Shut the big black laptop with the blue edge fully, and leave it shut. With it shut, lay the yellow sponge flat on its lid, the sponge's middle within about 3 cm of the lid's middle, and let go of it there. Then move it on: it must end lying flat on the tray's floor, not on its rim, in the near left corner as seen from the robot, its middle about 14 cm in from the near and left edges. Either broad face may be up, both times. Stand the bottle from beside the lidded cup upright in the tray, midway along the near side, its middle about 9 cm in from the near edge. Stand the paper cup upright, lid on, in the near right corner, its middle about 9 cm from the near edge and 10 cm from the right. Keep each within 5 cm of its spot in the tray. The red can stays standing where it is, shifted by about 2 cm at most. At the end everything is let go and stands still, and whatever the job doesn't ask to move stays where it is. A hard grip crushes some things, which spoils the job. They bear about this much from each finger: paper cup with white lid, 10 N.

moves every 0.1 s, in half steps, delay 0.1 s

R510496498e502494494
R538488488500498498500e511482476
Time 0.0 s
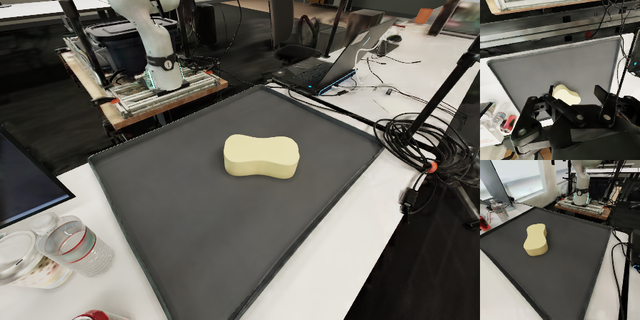C547 R462532413518598495584487553089e388460519

R583476479500496494500e524462447
R641466468500494488500e545440414
R701462466503492486500e569422381
R751466472507490484500e598412352
R796478486511490482500e627414333
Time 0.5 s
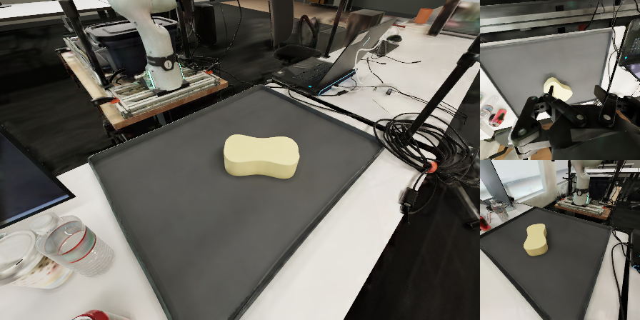C547 R480526411525597495581482557089e392455510

R726492491510492488500e609438369
R745506510513492485500e627452369
R766514535517492483500e643468372
R710508534513496485500e612480405
R733520561517494483500e628492403
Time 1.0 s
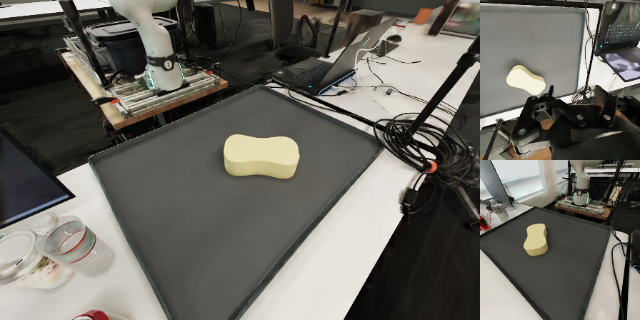C547 R525526414535594503574471561089e411445488

R742530582521494483500e638504408
R753538606525496481500e649516414
R687532580519498487500e618516437
R665536577520500489500e608522448
R635528565518502489500e590524458
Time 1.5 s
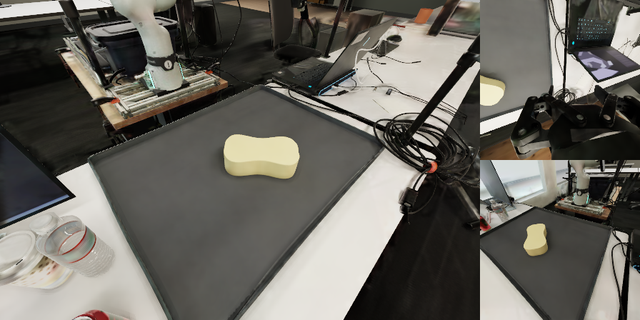C547 R564532431542589516568457560089e432445474

R606516552514502489500e569520471
R573506533510502492500e545514482
R543498514506502496500
R522490501504504496500
R512488496
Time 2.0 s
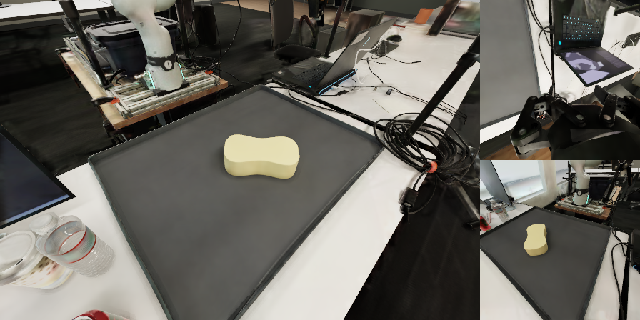C547 R578537440545586522566451558089e443448469

R508488498
R506492500
R506494500
R504496500
hold
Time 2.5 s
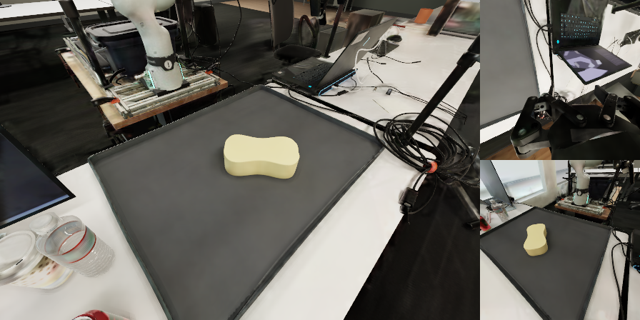C547 R579535439546586522566450556089e443448469

hold
hold
hold
R522510497500498502487
R544518496502496504487
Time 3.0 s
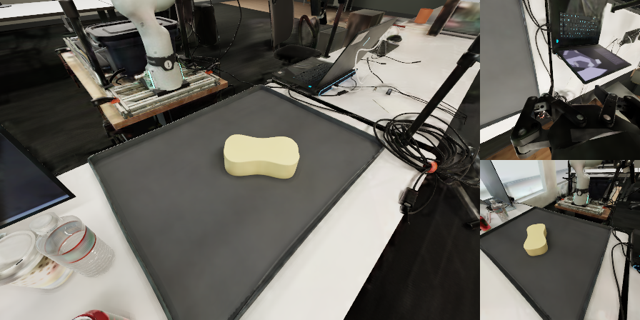C547 R580535439547586522566450556088e444448469

R570530493504494506468
R588540488504492508477
R590542486504490508479
R591544484506490510466
R593542484506490510475
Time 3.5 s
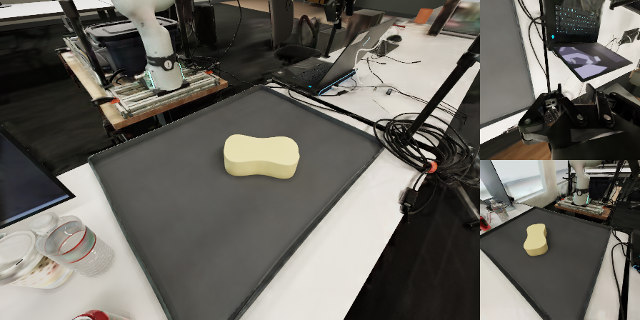C547 R591539439546585525565449556056e454453464

R589538484506490510479
R592538486504490510463
R594540486504490510473
R590538486504490510481
R588544496504492510479
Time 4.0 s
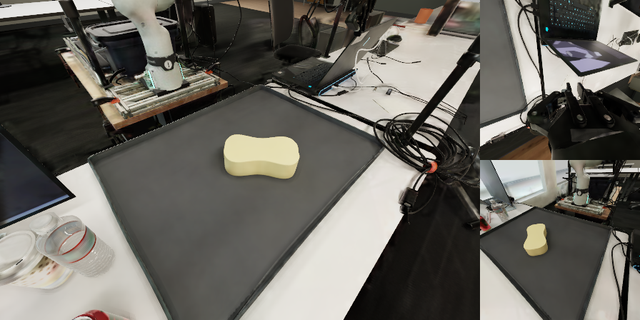C547 R607546438542585530564448557017e469465458

R584550507502492510488
R579552513502494508489
R569556527500494508500
R561558536500496506500
R552556540498498506500
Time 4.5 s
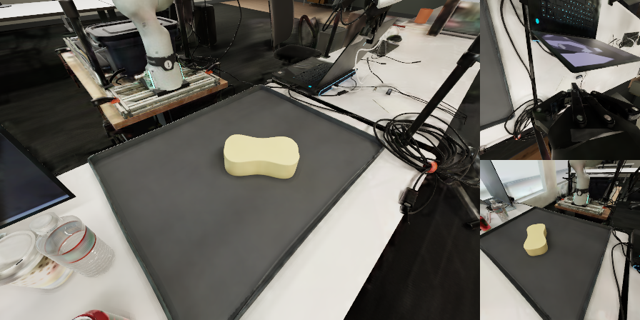C547 R621555443539586534563448558000e482479455

R520534551
R494510558
R478494547
R454478546
R430470545
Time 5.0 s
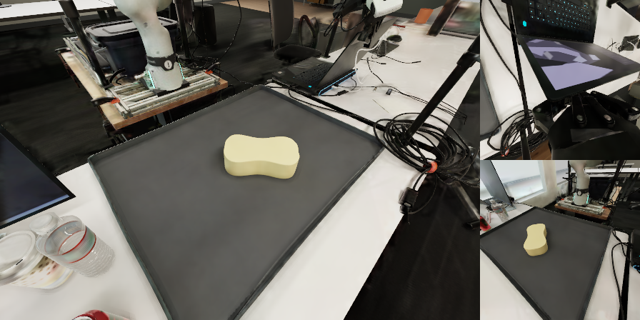C547 R627560455538585535563448558000e486484459

R414464550
R397466568498498508500
R387470585500498508500
R384478591502498508500
R380486595502498508500
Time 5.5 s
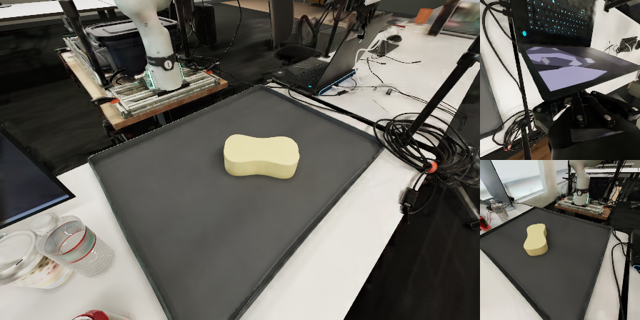C547 R621555462540586533563449559000e480474463

R378494597502498508500
R380500593502498508500
R378510591502498508500
R378516589500498508500
R381522585500498508500
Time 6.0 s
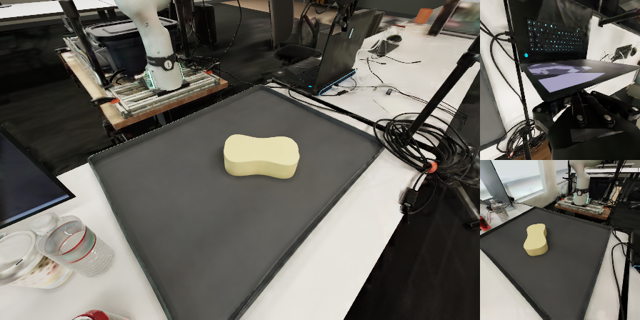C547 R609552476540585534563448558000e470463468

R381530583500498508500
R383536581500498508500
R387540579500498506500
R389546579498498506500
R391552576498496506500
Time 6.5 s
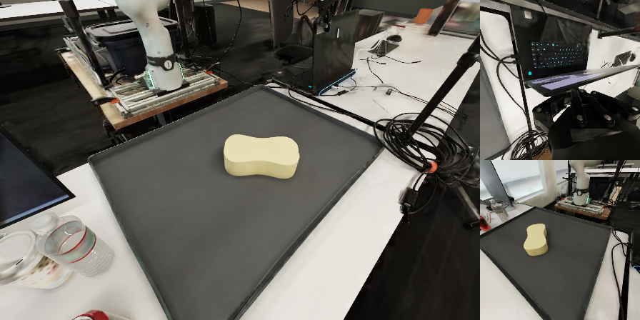C547 R596556489540585534563448557000e462456473

R395556572498496506500
R399564568498496506500
R403570564498494506500
R408572560498494504500
R416580551498494504500
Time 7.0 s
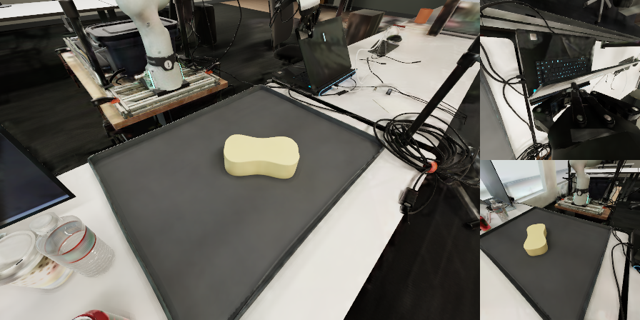C547 R585565501539586534565448556000e459454476

R424586545496494504500
R432588541496492502500
R441596536496492502500
R449604532498492502500
R457604528498494502500
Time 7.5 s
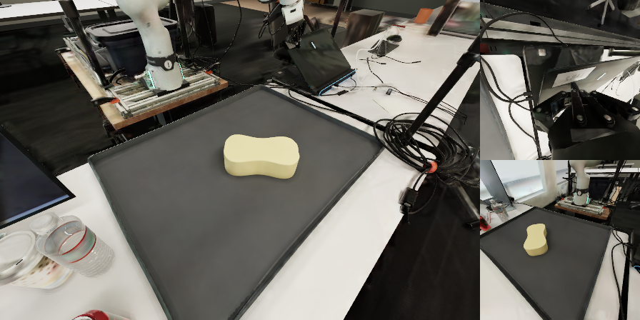C547 R575578509539586533565449556000e461455478

R463608524498494502500
R469608519500494502500
R477590513500494502500
R482584509500494502500
R490574506
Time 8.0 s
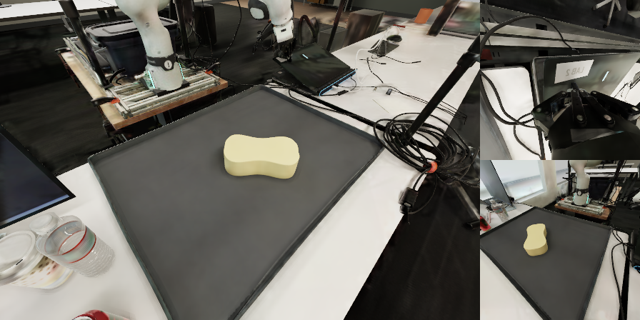C547 R570596513537587532565451557000e470462476

R496562508
R500556506502494498500
R502548506504496498500
R504538504504496498500
R506530504
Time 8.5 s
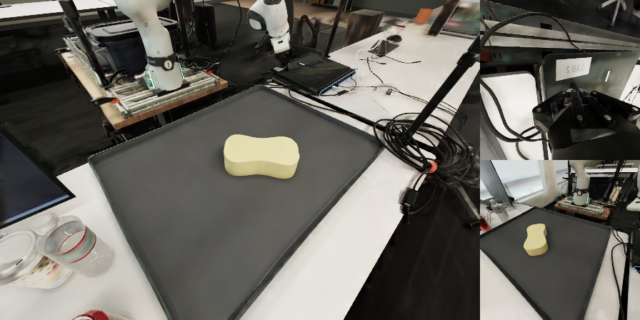C547 R568606513537587532565451558000e477469472

R506524504
R506520504
R504514504
R504516504
R502522504
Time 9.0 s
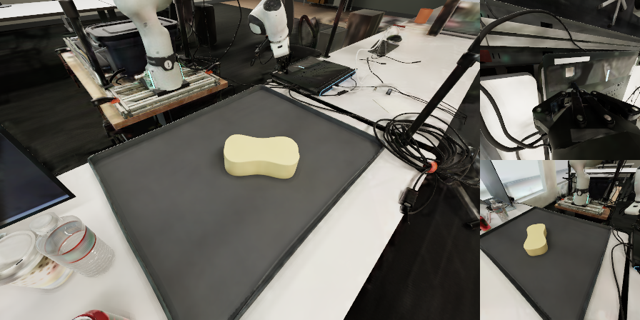C547 R568610513537587532565451558000e480472469

R502524504
R502524504
R500524504
R500524504
R498524504
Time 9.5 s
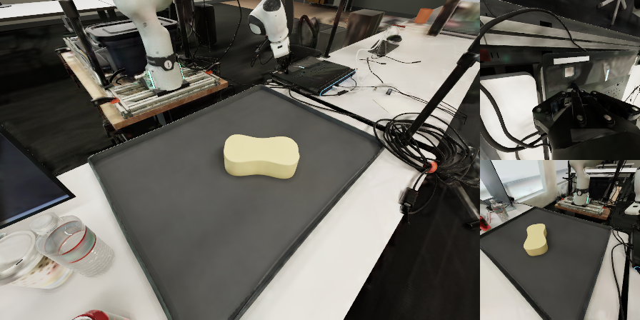C547 R569610513538587532565450558000e480473468

R498524504
R498524504
R498524504
R498524504
R496524504
R496524504
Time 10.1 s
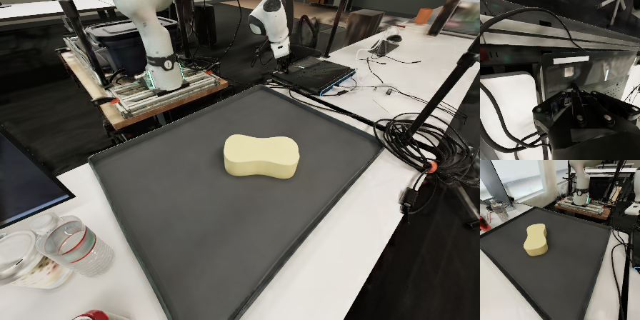C547 R569610513538587533564450558000e480473467

R496524504
R496524504
R494524504
R494524504
R494524504
R494524504
R494524504
R494524504
R492498496
R488474490
R483434477
R478394463
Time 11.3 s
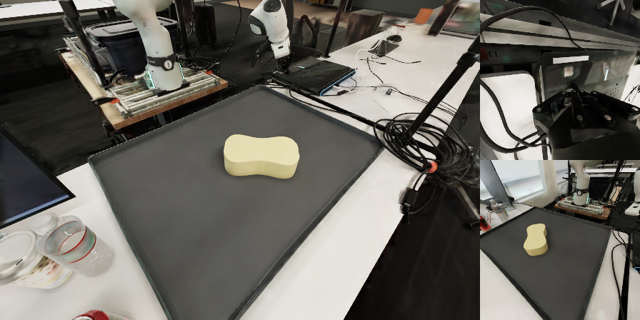C547 R570610513538586533564450558000e480472467

R469368433498494504514
R458352412494492504500
R455378430494492504508
R445410428492490504500
R439442426490488506500
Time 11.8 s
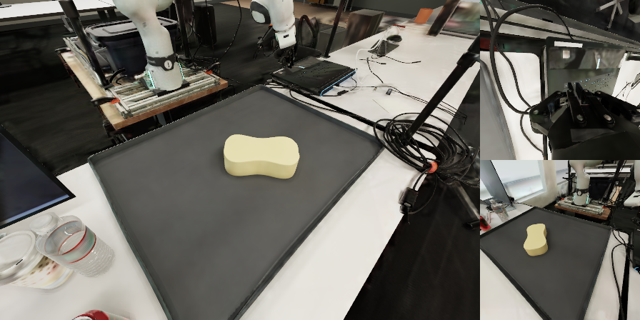C547 R569595501536587534562450561012e469461469

R437460419488486508500
R440468406488484508507
R442468404488484506507
R444466406490484506505
R444466408488482506507
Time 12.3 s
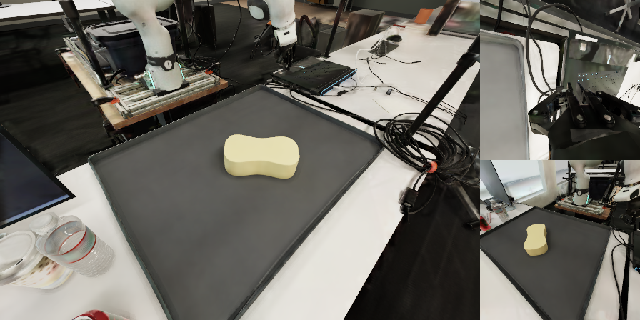C547 R563593486531590531559456567018e462457469

R444464408488482506507
R446464410488482506505
R444464410488482506506
R444464410488480506506
R444466412488482506506
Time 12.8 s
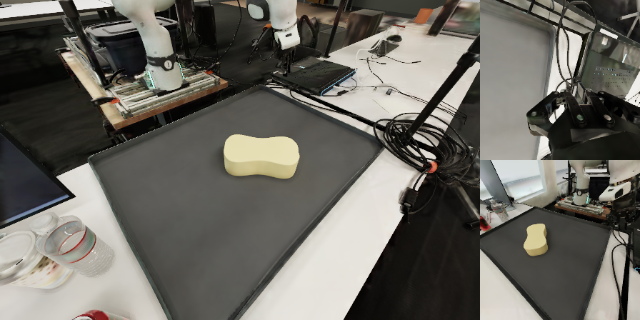C547 R557593468526592528554462575028e458455466

R444466412488482506507
R446464410488482506507
R448464412490482506505
R450464412490482506506
R454462410490482506506
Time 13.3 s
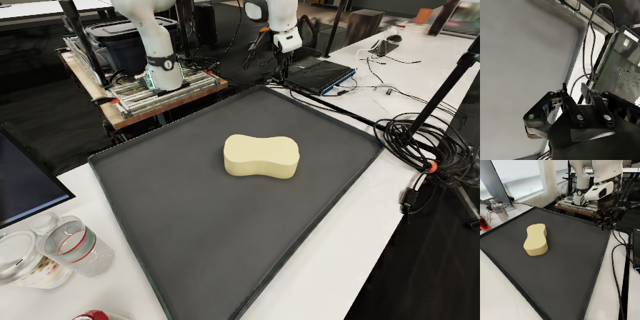C547 R550593451520595525548468582038e455454463

R456462412490482504506
R458462412488482504507
R456464410488482506507
R458464412490482506506
R458464412490484506507
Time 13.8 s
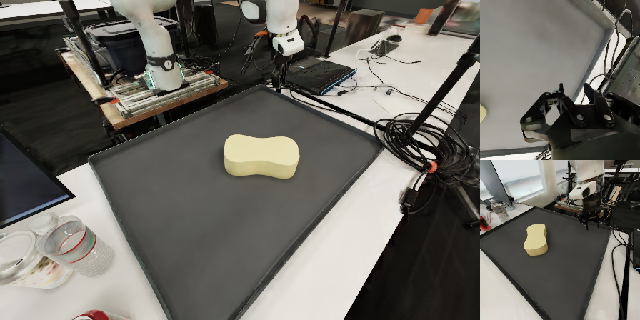C547 R544593434516597520541475588051e453454459

R460466410490484506507
R460468412490484506505
R462470409490482506506
R462474407490482506506
R464474409490484508506
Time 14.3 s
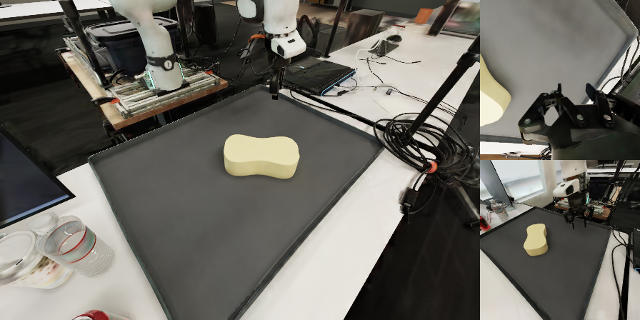C547 R538591417511598516533481593061e452454456

R464476407490484508507
R466476407490484508507
R466474407490484506505
R466474405490484506506
R464474405490482508506
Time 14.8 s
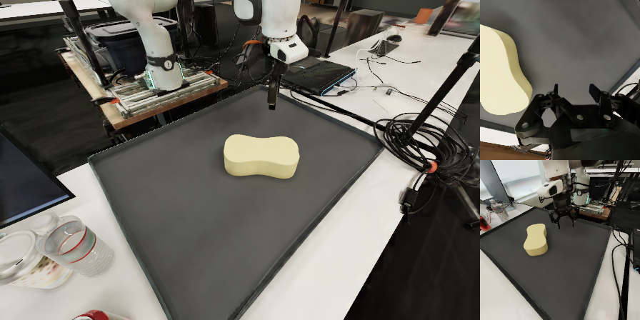C547 R532591400507599510525488596072e452456451

R466474407490484508506
R466474405490484508507
R466474405490484506507
R466474405490484506507
R464476405492486506500
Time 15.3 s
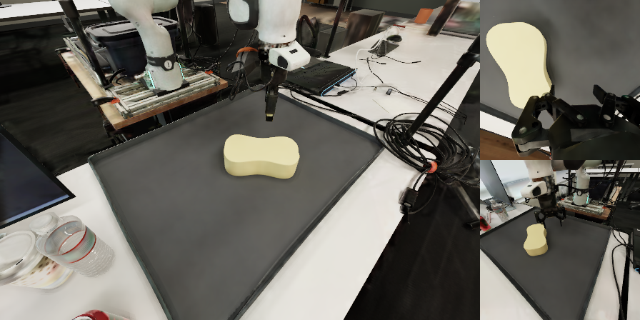C547 R527592383504600505516495599085e453459446

R466476405492488506500
R468478409494490506500
R475476433494492506500
R480478443496494506500
R482478453
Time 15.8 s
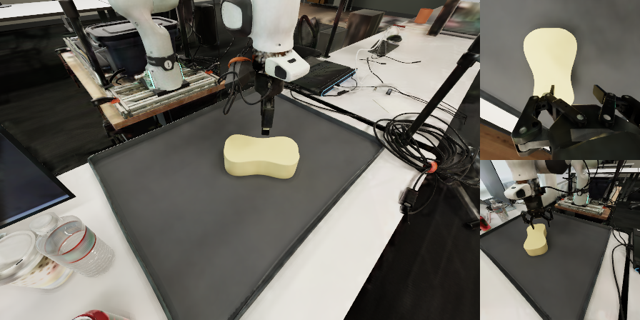C547 R522593367502600501510499599085e453462441

R484478457
R482476459
R482476463
R485474469
R487472473
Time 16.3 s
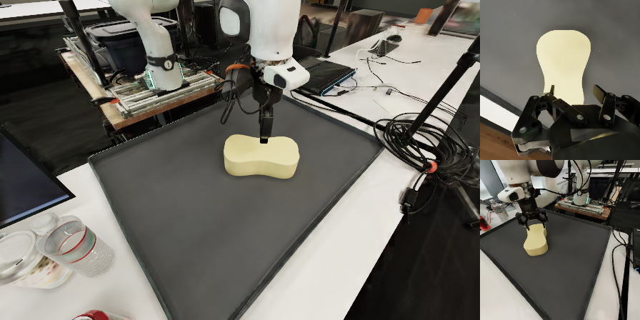C547 R520594361501600501509499600085e454465437

R487472475
R487470477
R487470479
R487470485
R490468488
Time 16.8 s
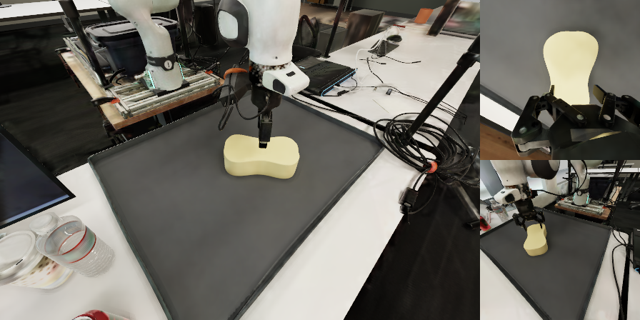C547 R519595357501600500509500600085e455466436

R492468492
R492466494
R492466496
R492466496
R490468496
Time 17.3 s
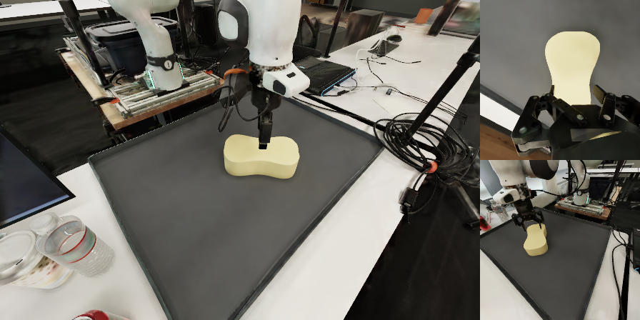C547 R519595356500600501509499600085e455467435

R490474500
R492482504
R494490506
R496498508
R496504508
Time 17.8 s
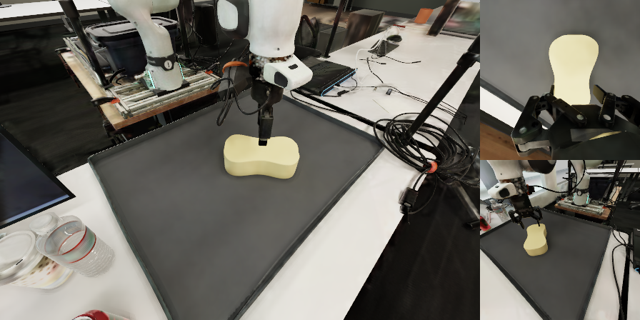C547 R518591355500600500508500600085e454465436

R496506508
R498504504
hold
R504498500
R504498498
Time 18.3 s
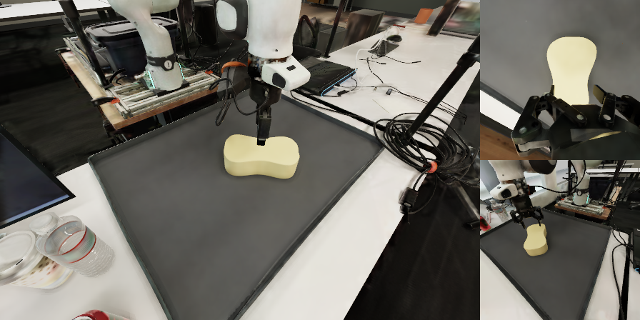C547 R517591356499600501508499600085e453465436

R504500498
R504500498
R504502498
R504502498
R504502500
hold
